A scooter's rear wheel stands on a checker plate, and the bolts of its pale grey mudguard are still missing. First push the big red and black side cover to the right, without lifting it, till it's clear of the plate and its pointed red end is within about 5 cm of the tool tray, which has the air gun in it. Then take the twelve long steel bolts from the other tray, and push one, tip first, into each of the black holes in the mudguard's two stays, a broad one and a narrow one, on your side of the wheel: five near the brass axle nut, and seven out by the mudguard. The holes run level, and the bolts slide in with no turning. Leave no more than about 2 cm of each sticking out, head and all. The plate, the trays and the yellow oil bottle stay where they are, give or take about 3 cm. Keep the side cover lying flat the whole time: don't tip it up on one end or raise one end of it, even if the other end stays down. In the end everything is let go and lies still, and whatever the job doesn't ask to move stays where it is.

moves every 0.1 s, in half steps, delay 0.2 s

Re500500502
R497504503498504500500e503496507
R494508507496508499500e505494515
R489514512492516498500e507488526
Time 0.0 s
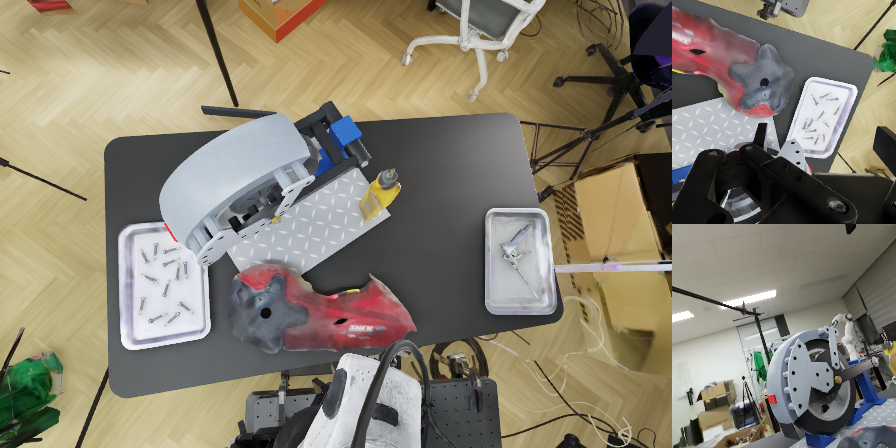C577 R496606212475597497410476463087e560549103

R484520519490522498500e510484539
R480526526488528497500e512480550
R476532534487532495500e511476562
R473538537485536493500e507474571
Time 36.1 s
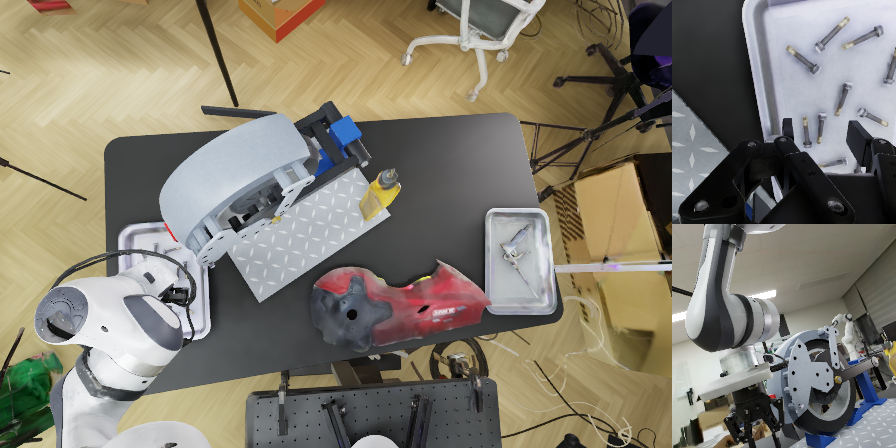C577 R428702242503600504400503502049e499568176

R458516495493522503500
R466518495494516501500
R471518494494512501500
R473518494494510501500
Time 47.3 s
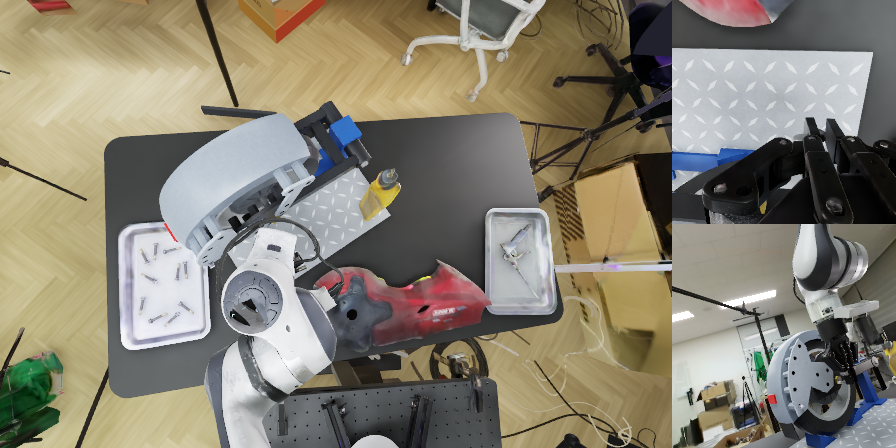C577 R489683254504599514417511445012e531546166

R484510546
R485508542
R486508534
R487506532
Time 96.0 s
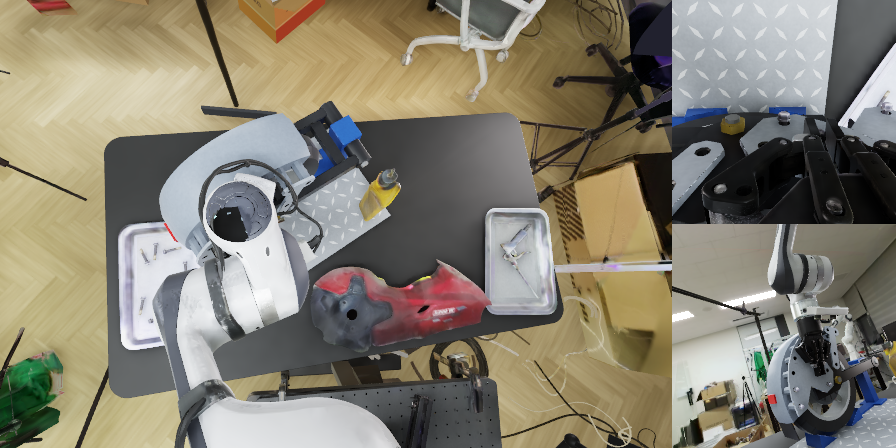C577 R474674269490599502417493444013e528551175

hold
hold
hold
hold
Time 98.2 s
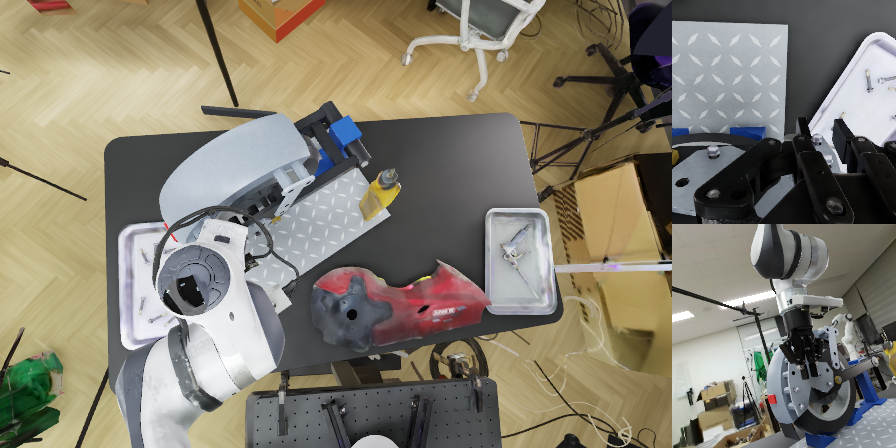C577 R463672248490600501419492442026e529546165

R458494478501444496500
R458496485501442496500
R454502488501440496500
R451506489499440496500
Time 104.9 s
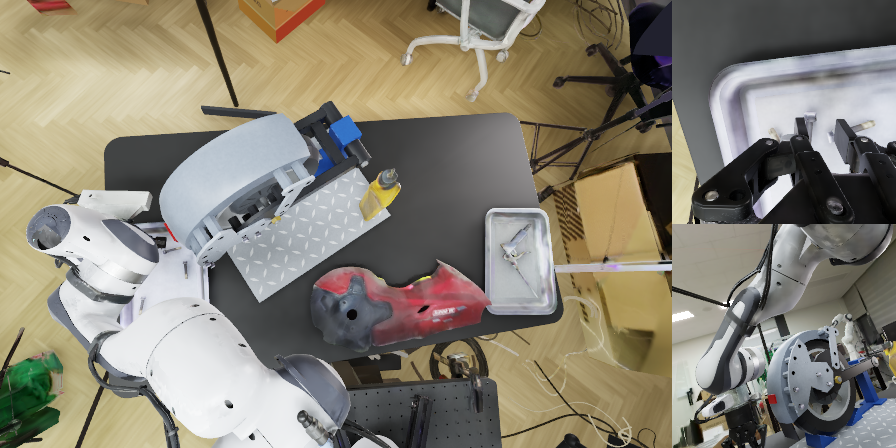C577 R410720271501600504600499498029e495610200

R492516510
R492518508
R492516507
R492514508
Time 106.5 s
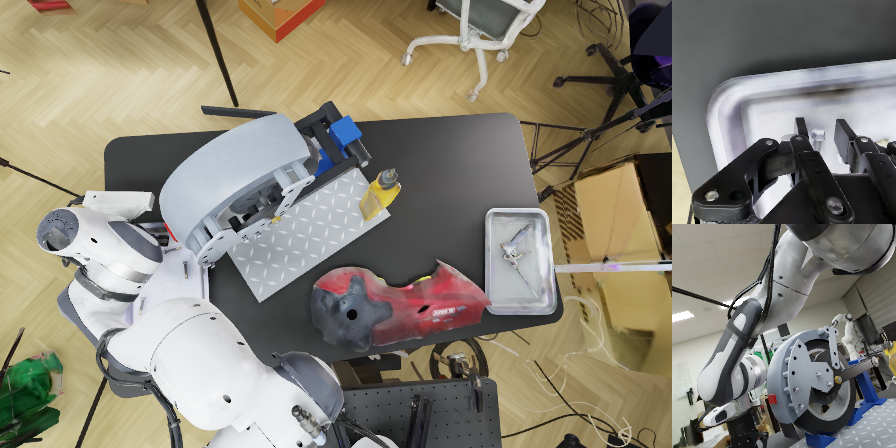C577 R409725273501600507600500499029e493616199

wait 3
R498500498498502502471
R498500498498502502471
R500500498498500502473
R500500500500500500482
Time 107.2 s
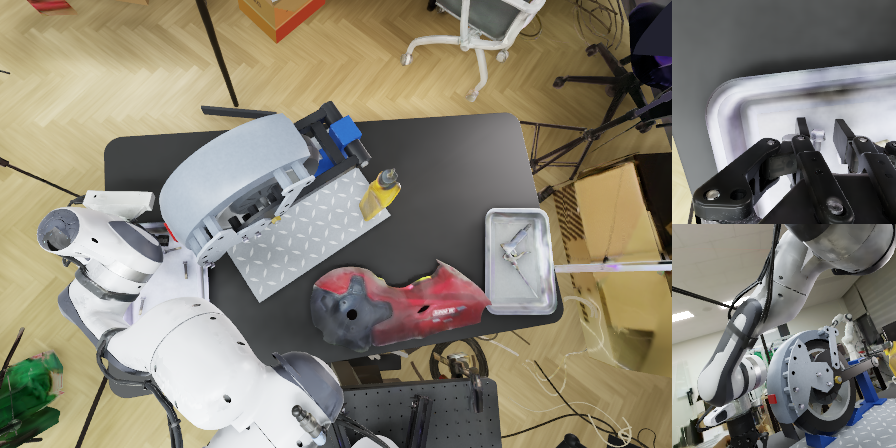C577 R409726273500600506600500499022e493616199

R500500500500500500487
R500500500500500500487
R500500500500500500487
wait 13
R501470496
R502442492
R506416481
R515400467
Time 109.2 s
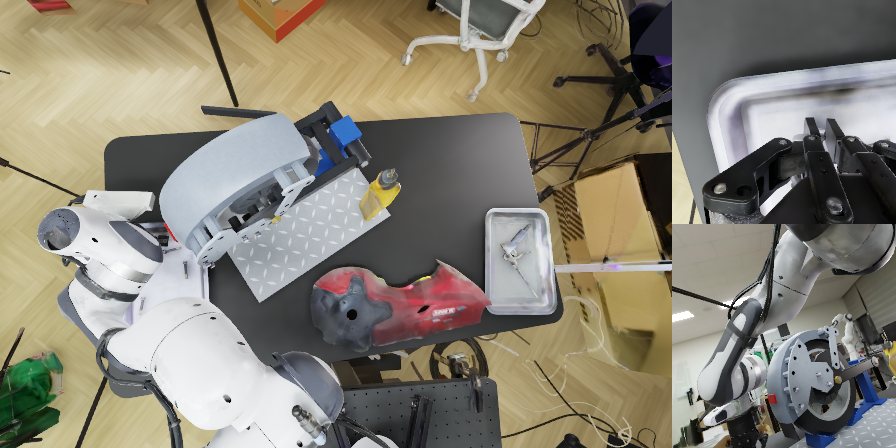C577 R409725273500600506600500498013e493616199

R528398445
R540404429497502495490
R551414415497516495490
R557422406497526495490
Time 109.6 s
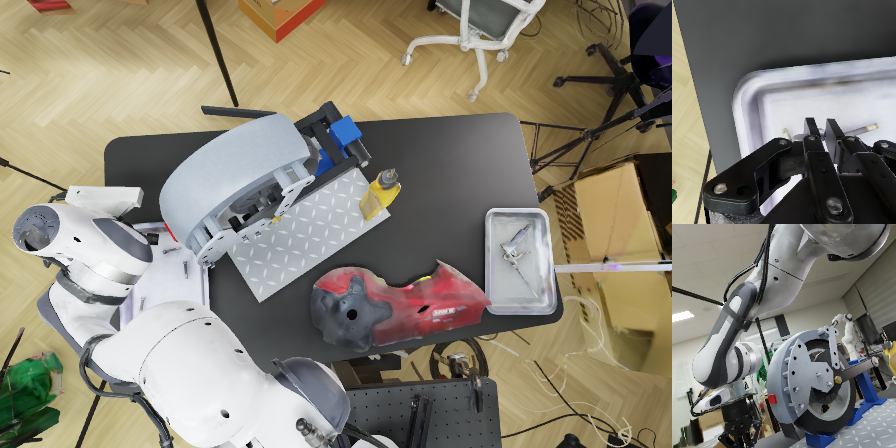C577 R407713272498600507600502499013e495606199

R562432405495540497490
R563436407495548497490
R566438414497554497490
R568440421498558498490
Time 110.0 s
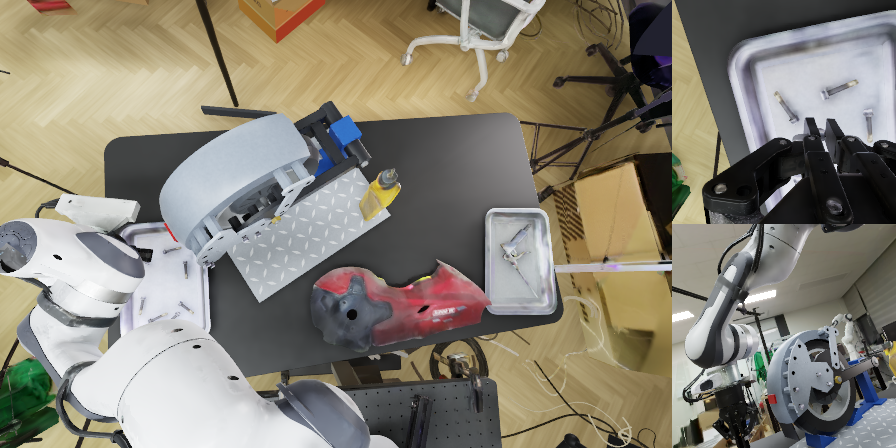C577 R409703263499600506599502487013e498591196

R571442425498560498490
R575442430499560496490
R576442433501560496490
R578442435501560496490
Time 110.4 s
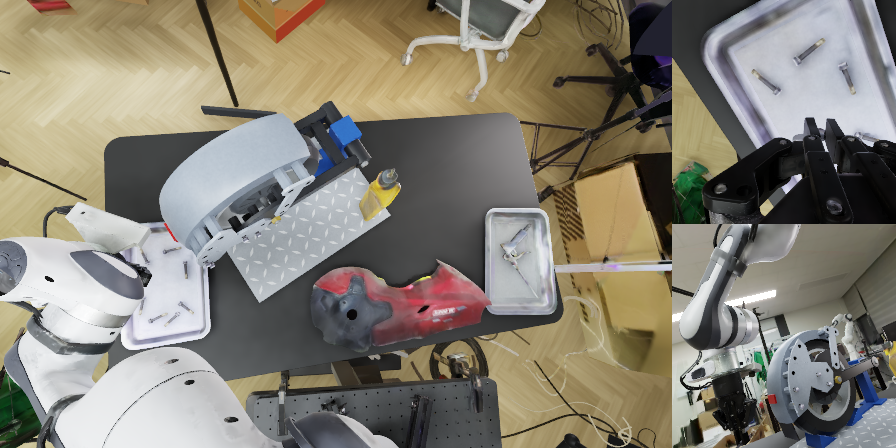C577 R414696253500600503592501461013e502579191

R579442437500560498490
R581442440500560498490
R584444443502560498490
R588446445503560497490
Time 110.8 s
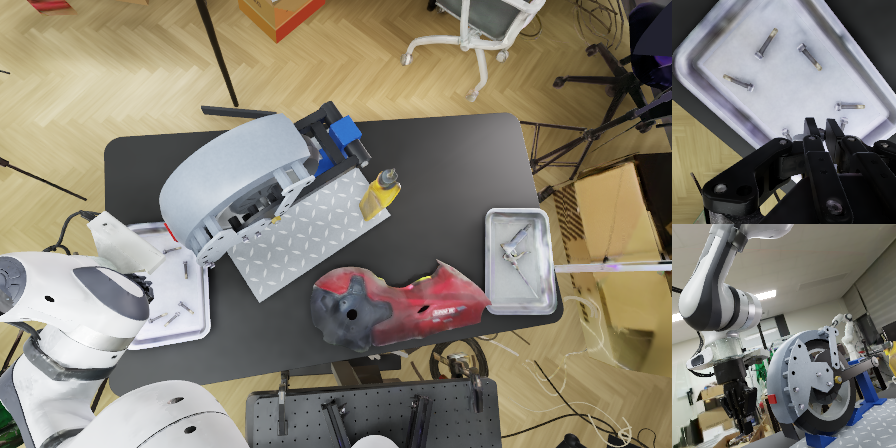C577 R419690247501600502580500440013e505571186

R591450448503560497490
R593450451502562498490
R595454457502562498490
R598456462502560498490
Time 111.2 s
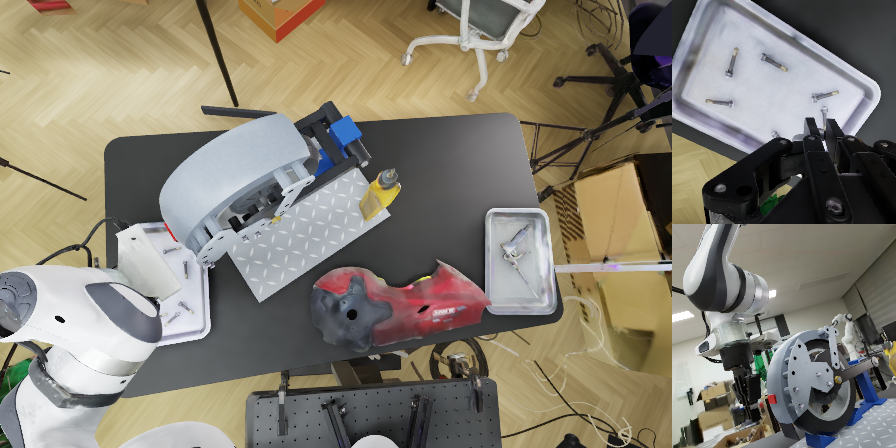C577 R427684241502600500560499420013e510562180

R599460466502560498490
R599462470502560500490
R600466475504562501490
R601470479504562501490
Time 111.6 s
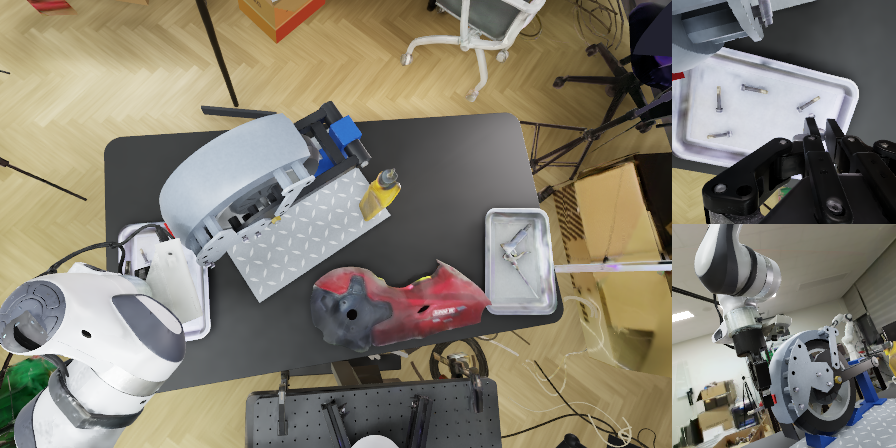C577 R438678238502600499531499405013e517554173

R602474483502560500490
R601476487502560500490
R600478491502560502490
R599482495502562502490
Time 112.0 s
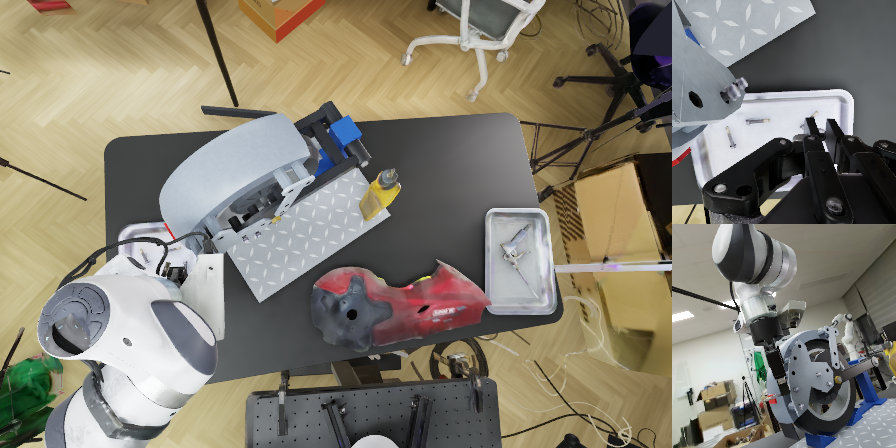C577 R450675238502600499502499400013e523549168

R597484498502562502490
R596488500502562500490
R592490502502560500490
R589492503502560502490
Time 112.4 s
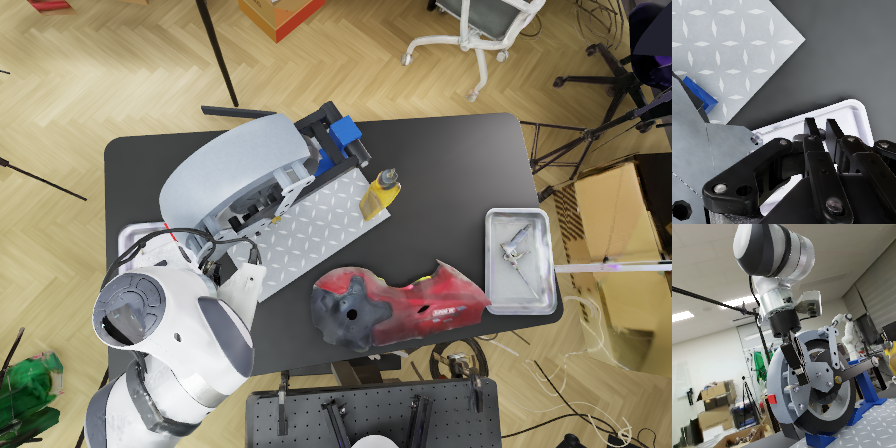C577 R461674240501600499474499404013e528547165

R587494505502560502490
R587494507502560502490
R586496509502560500490
R584496510502562500490
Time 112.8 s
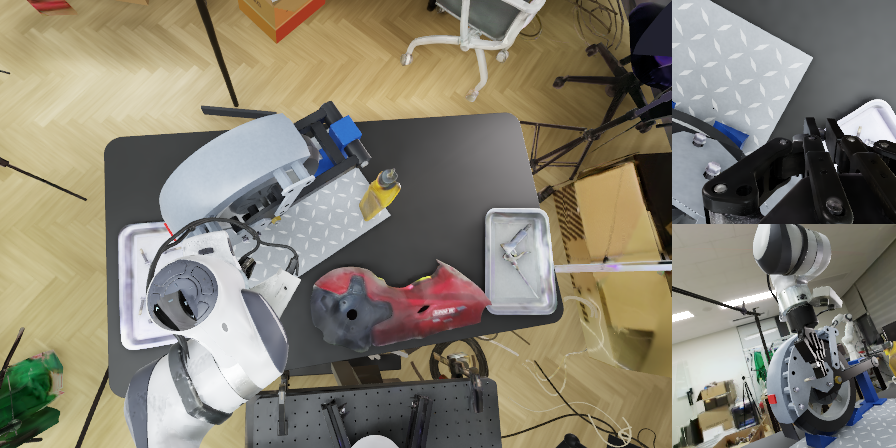C577 R471673244500600500451500413012e531545163

R587498515502556502490
R590498518503552503490
R581498532502538502490
R569498542502526500490
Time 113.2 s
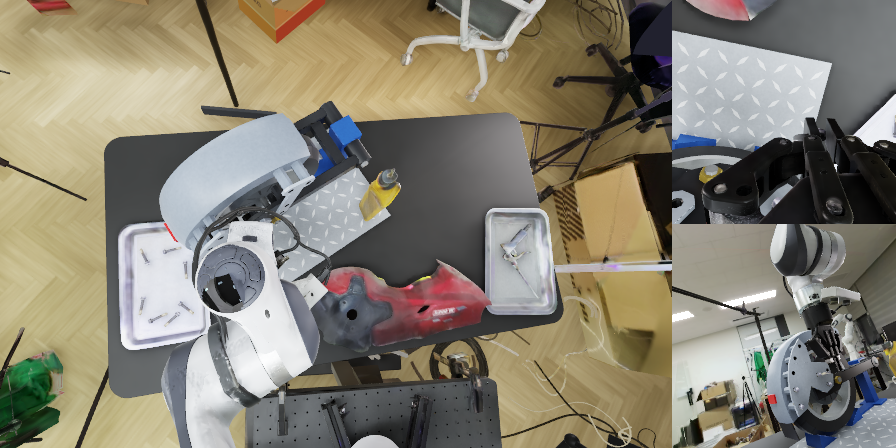C577 R483674250500600500426500432012e534545163

R543496530500516500490
R517498536500510500490
R497500540
R491502543
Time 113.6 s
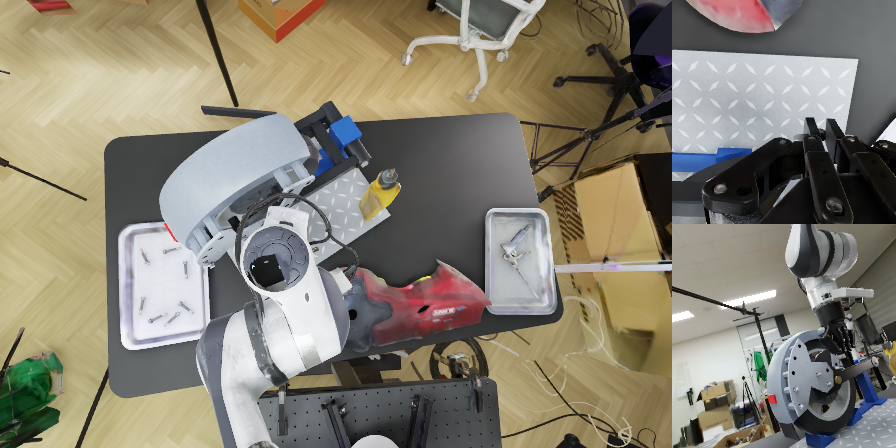C577 R493674256499600502419501442012e535545164

R491506539
R493506531
R495504523494502499490
R497502516494502499490
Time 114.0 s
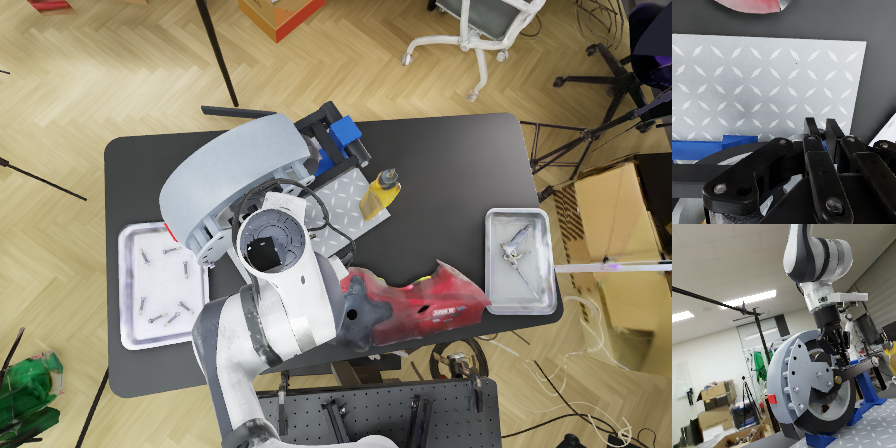C577 R491673262499600504418501442012e534546167

R500500510494502499490
R501500506494502499490
R501500506494502499490
R501498504494502499490
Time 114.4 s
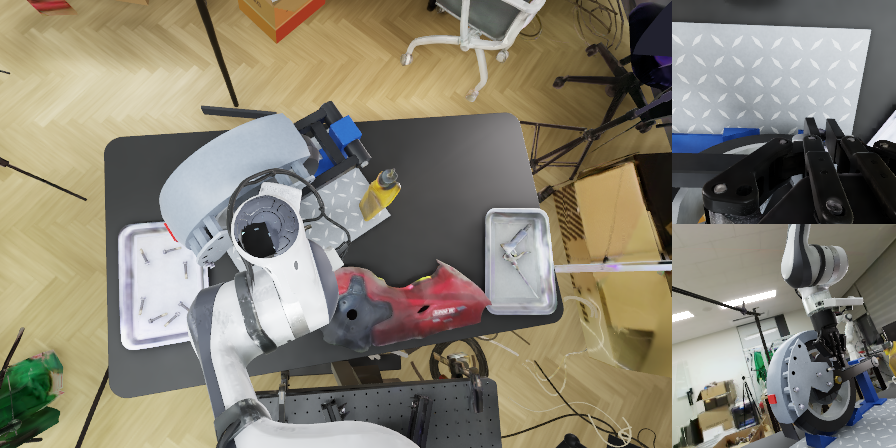C577 R489674266499600504418501443012e532548171

R502498502494502499490
R502500500494502499490
R503500497494502499490
R503498497494502499490
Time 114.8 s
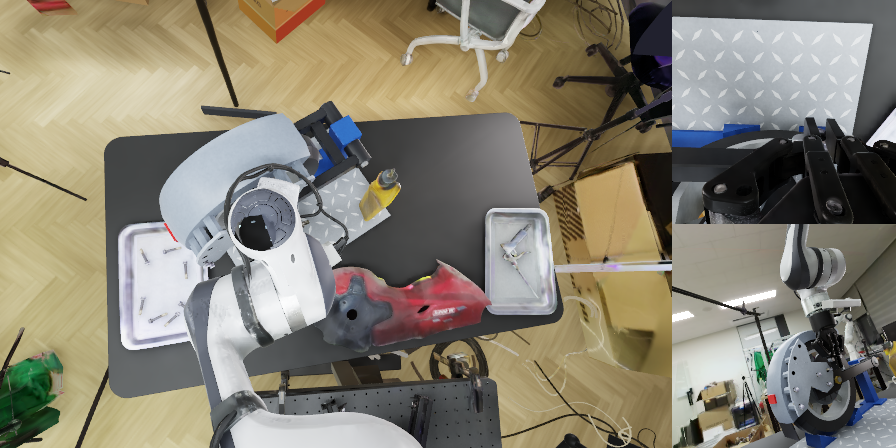C577 R488674268499600504418501443012e531549172

R503498495
R503498495
R503498495
R503498495
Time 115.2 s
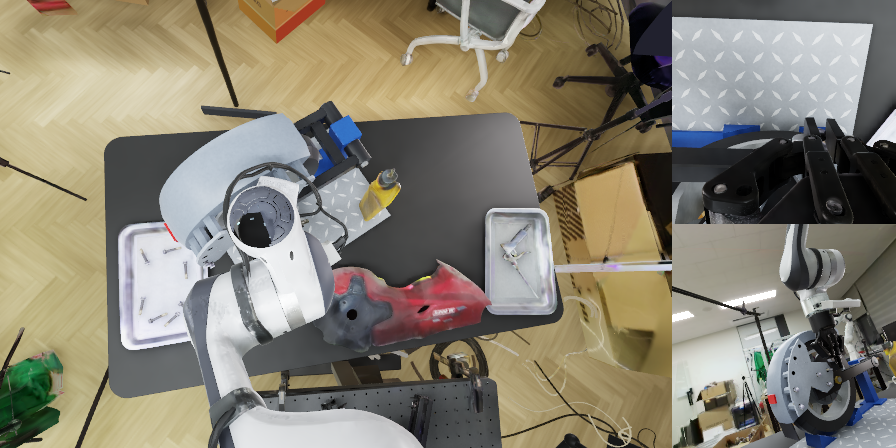C577 R488674268499600503418501443012e531549172

R503498495
R503498495
R505500497
R505500497
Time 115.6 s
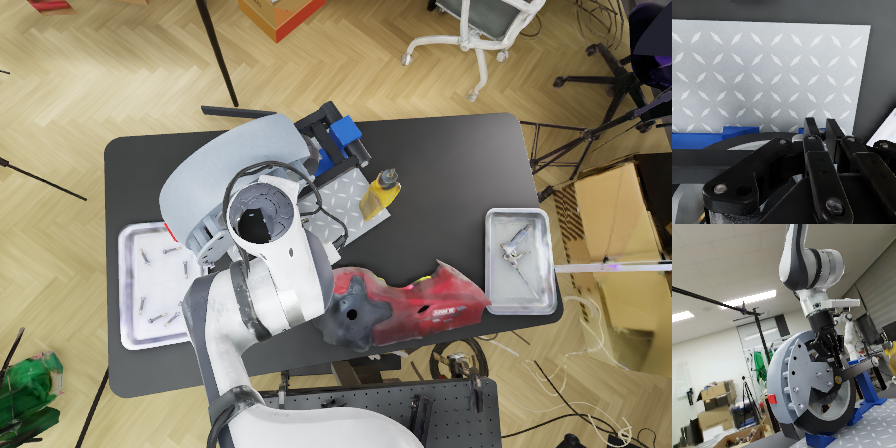C577 R488674268499600502418500443012e531549173

hold
hold
hold
hold
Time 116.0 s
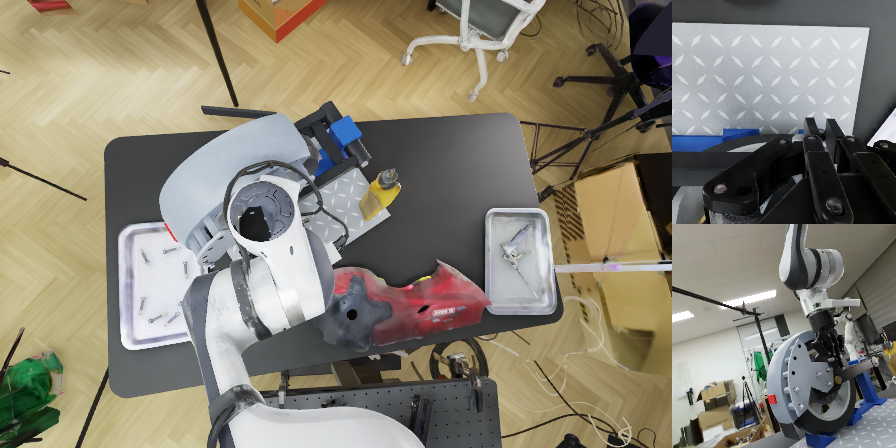C577 R488674268499600501417500444012e531549173

hold
R498500502
R495500505
R492500508
R492498510
R489500514
R486502517
R483502523503500503490
R482504527505500503490
R480504528507498504490
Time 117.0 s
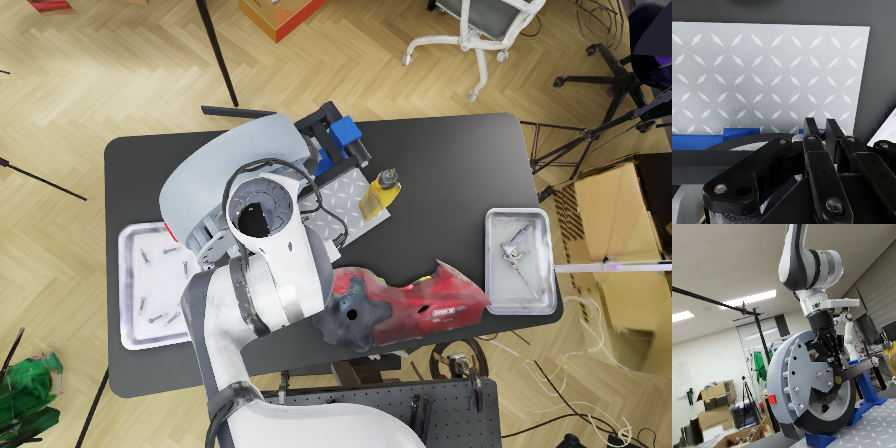C577 R488674269499600501417500444012e530549173

R482504525507498504490
R482504525507498504490
R482504525509498506490
R480504528509498506490
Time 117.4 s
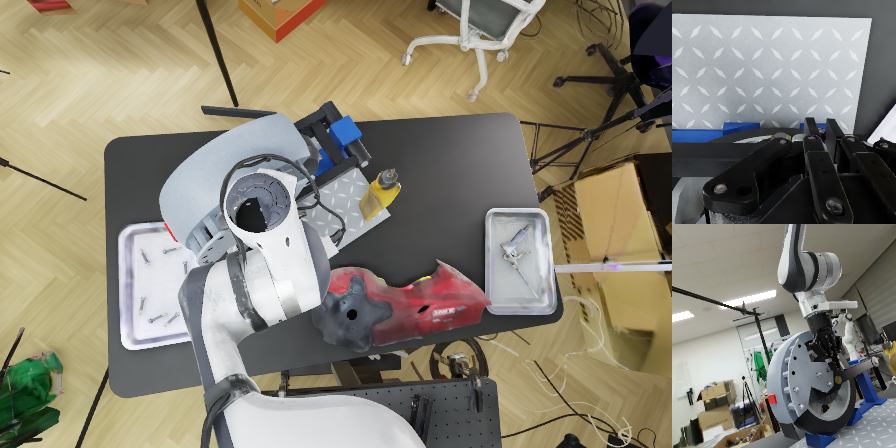C577 R487674271499600502417500444012e530550175

R482504525509498506490
R485502523507498504490
R485502521505498503490
R486502519505498503490
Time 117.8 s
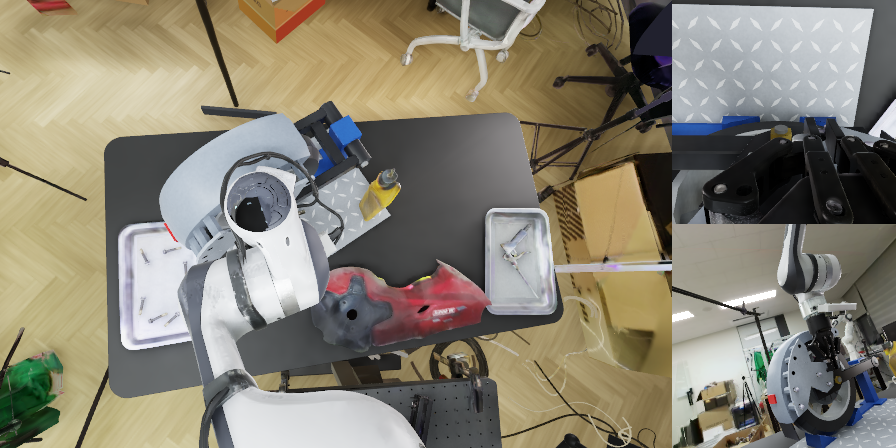C577 R485674272497600504417500444012e529551175

R488502518505498503490
R488502516505498503490
R489502514
R489502514
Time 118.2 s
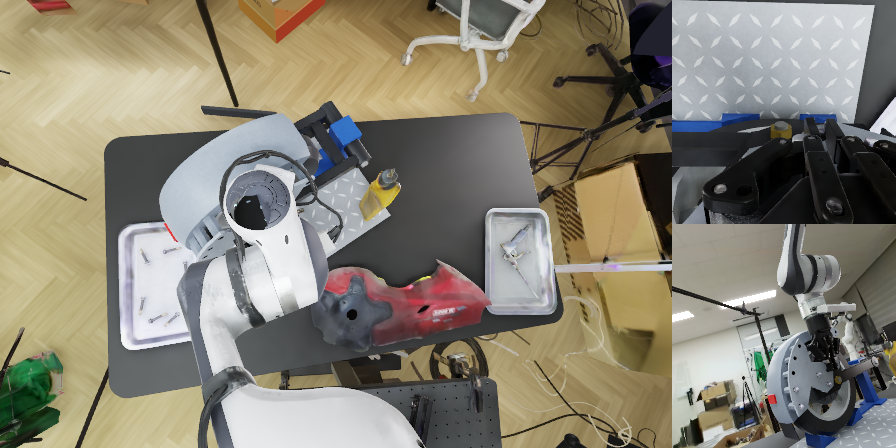C577 R485674273497600504417500444012e529551176

R491502512
R492500508
R495500503
hold
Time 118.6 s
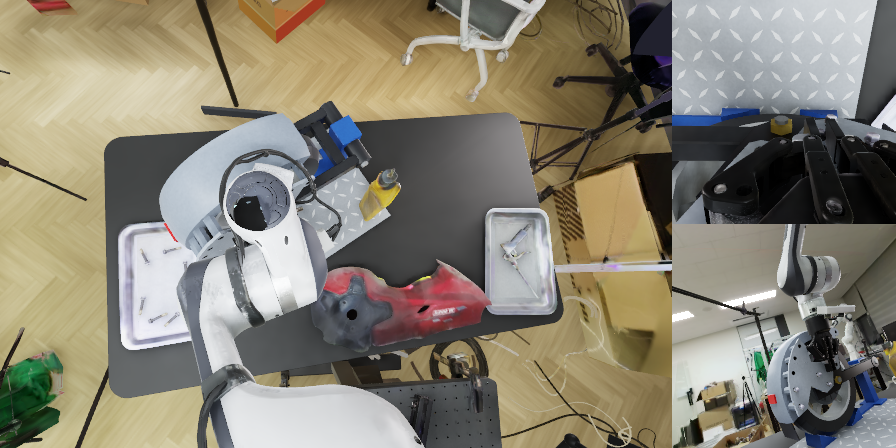C577 R484674275496600506418500443012e529551176

hold
hold
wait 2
R502500498500500500514
R502500498500500500513
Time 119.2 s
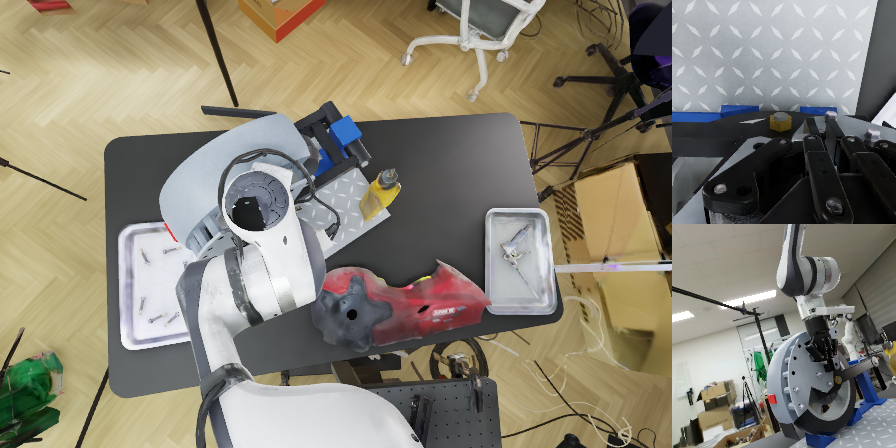C577 R483674275496600506418500443012e528552176

R505500495500500500513
R508500492500500500506
R520500472
R531500451
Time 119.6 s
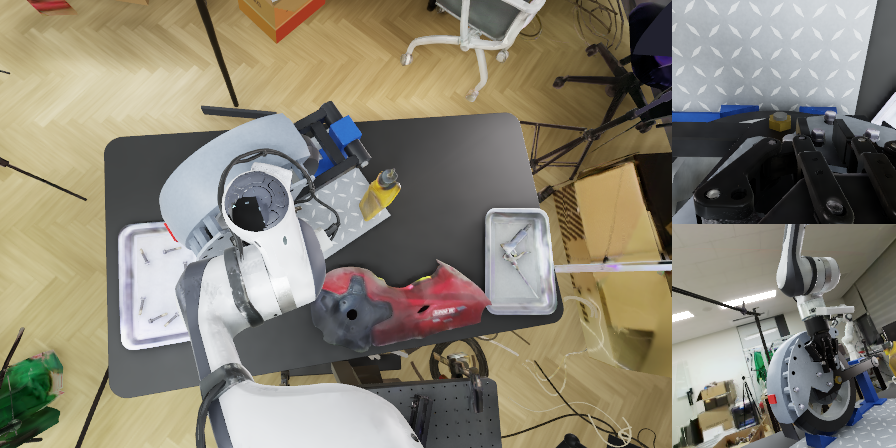C577 R483674275496600506418500443026e528551176

R535506424
R533508403500502500500
R512512396500512500500
R490516394500522498500
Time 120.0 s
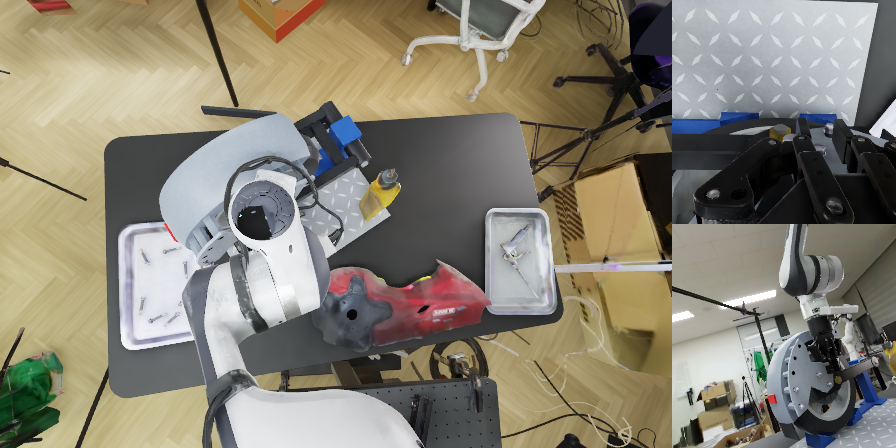C577 R485676271496600506418500443026e529550175

R468522403500538498500
R454526410500546498500
R452530420501552496500
R452532428501554496500
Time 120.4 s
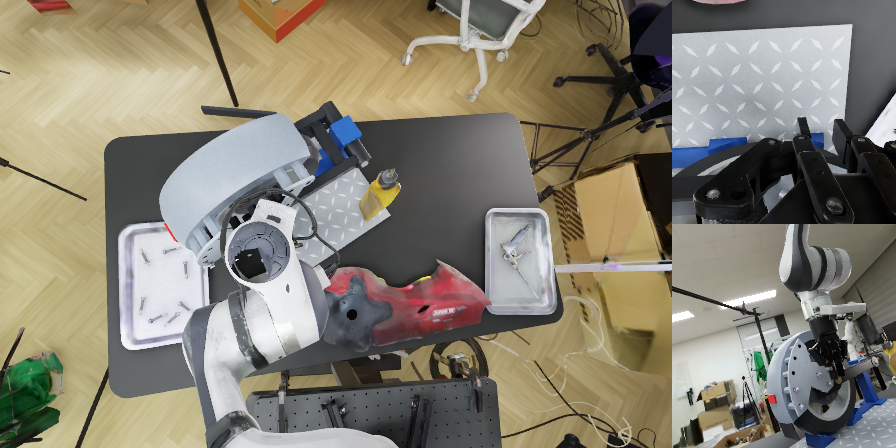C577 R482680259496600505412499452026e530548170

R453532434501556496500
R452536440501558496500
R448540446501558496500
R447544452501558494500
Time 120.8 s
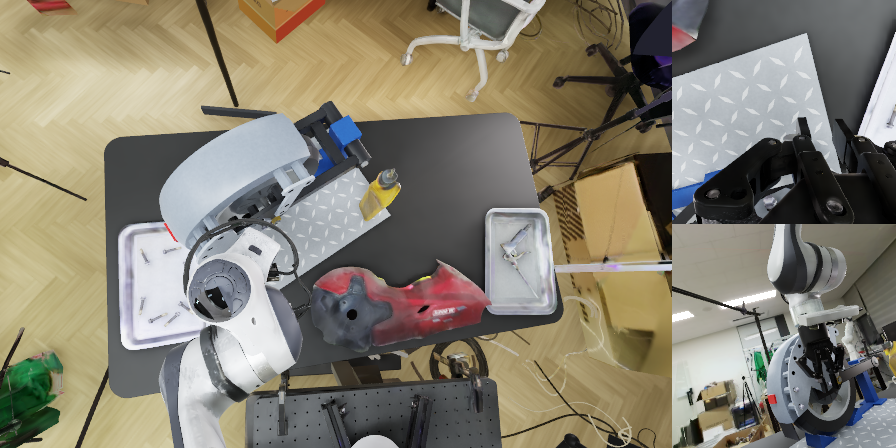C577 R473684250497600505403498477026e527548168

R444546457501556494500
R442546465501556494500
R437544478501556494500
R433542487501558494500
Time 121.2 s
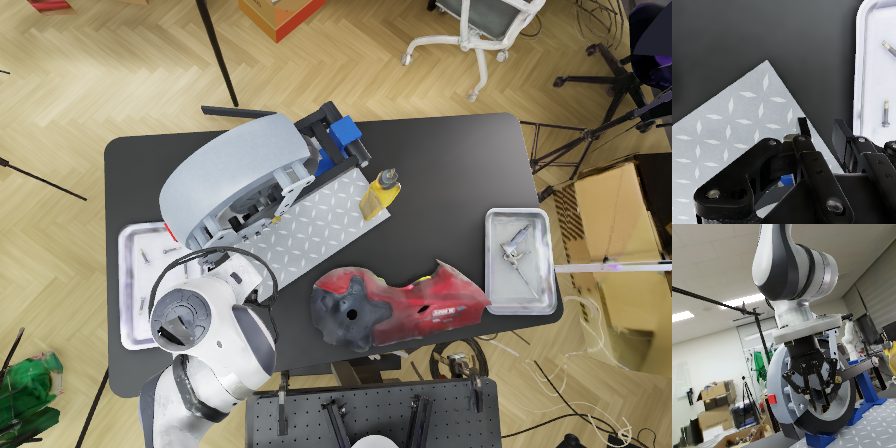C577 R463689241498600504400498505026e521550168

R431542499501558494523
R427542505501558496523
R425542514501558496521
R426540521499558496512
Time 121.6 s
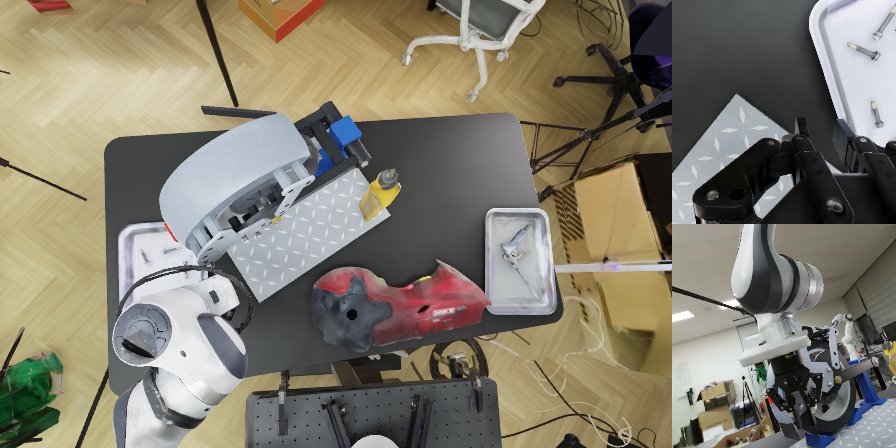C577 R451695238500600504405498531032e514554169

R426538531499558494500
R426536539497558493500
R428532548497560493500
R431528555497560493500
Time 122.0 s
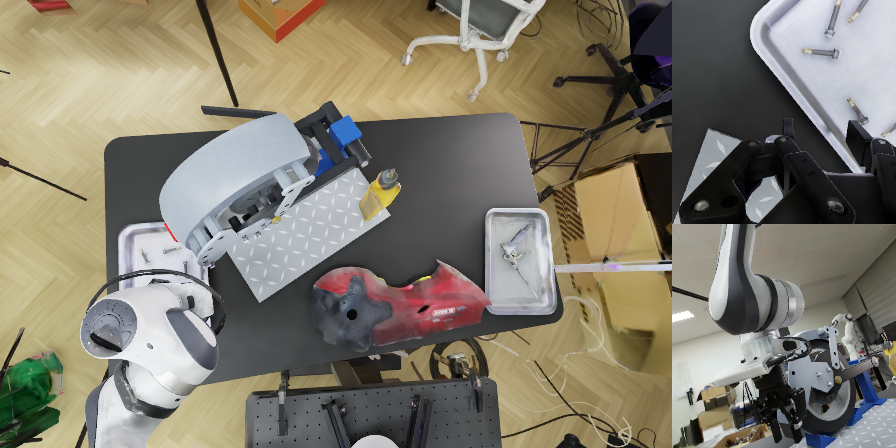C577 R441699239499600504415497553049e506560171

R435524564497558493500
R438522568497558493500
R441520573499558494500
R445518574499558494500
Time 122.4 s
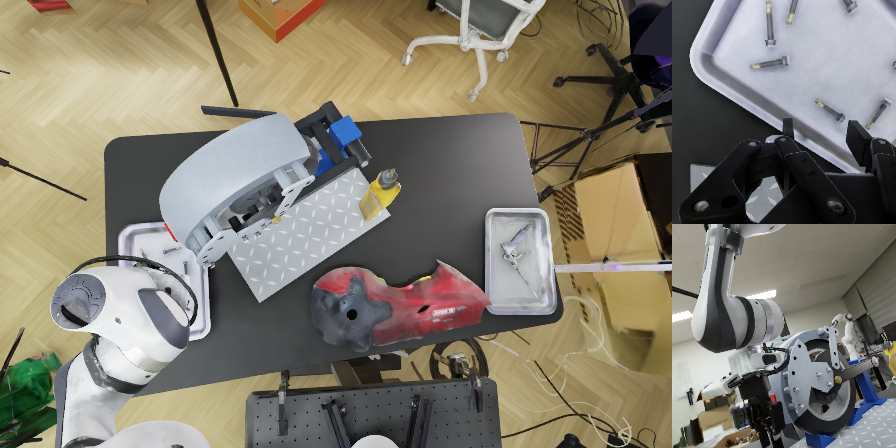C577 R429703247500600502436498577049e497569175

R459514555499542494500
R465512550499534494500
R470510545500528492500
R472506543500526492500
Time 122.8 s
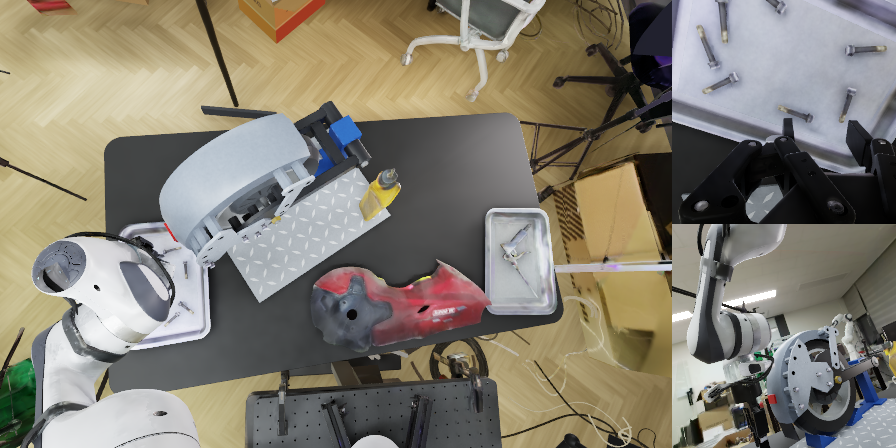C577 R422705257500600501456499590049e492579179

R477504538499522494500
R483510531499516494500
R490512527499512494500
R495514523499508494500
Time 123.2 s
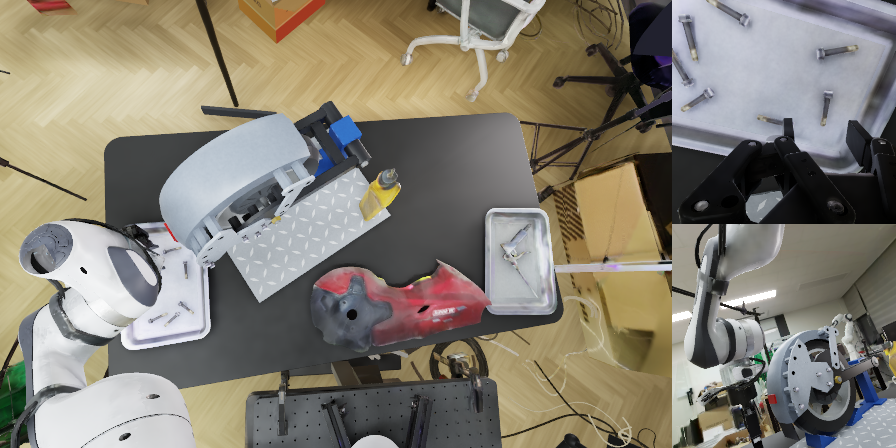C577 R417705263500600501465499594049e489585182

R496514520499508494500
R496514518499508494500
R497512516499508494500
R497510514499506494500
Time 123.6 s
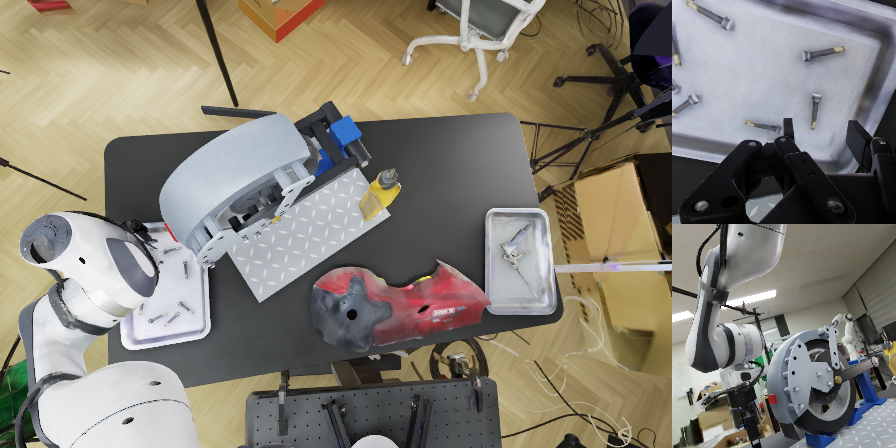C577 R416707266500600501467499594049e488589184

R500506510499506494500
R501502506499506494500
R503500503499506494500
R504498501499506494500
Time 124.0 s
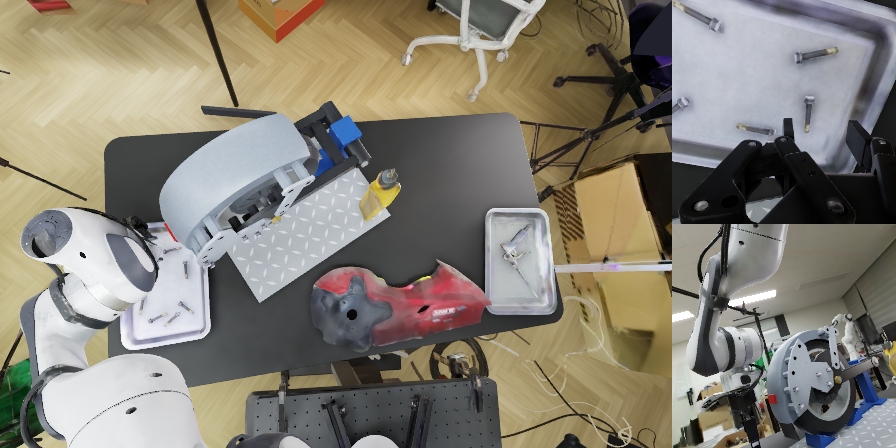C577 R415709268501600501467499595049e487593185

R504498499499506494500
R506498499499506494500
R506500499499504496500
R504500501
